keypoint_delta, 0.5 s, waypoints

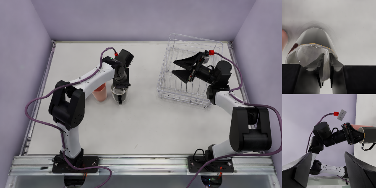R 157 696 526, -83 0 56, -1 100 -2, 63. L -82 868 521, 7 94 34, 100 -8 0, 11. Camera 968, 0 87 49, 100 -1 0

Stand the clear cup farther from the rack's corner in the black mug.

R500500500499505498499496499 L499495501496501499505501499
